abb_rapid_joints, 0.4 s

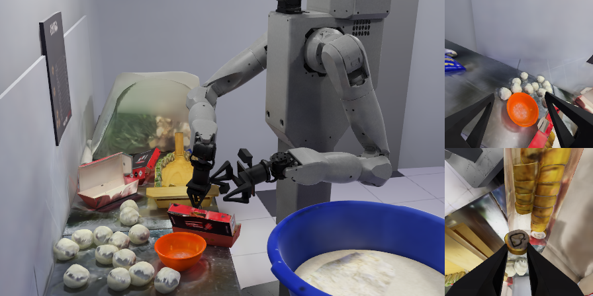R joints -54 -13 86 86 42 -21 87, 487 121 109, 11 -10 -99, 60 80 -1, 32. L joints -23 6 18 -125 29 27 1, 492 372 278, 98 6 -19, 11 -96 27, 89. Camera 972 1695 919, -32 -88 -34, -94 35 0
T_ROB_R: MoveAbsJ [-53.9,-13.2,85.9,86.0,42.0,-21.0,86.8], vmax, fine, tool0;
T_ROB_R: g_MoveTo 32.5;
T_ROB_L: MoveAbsJ [-22.8,6.0,18.5,-125.1,29.0,26.8,1.0], vmax, fine, tool0;
T_ROB_L: g_MoveTo 89.4;

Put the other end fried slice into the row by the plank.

T_ROB_R: MoveAbsJ [-51.3,-25.9,74.5,94.5,24.1,-27.6,85.8], vmax, fine, tool0;
T_ROB_R: g_MoveTo 30.6;
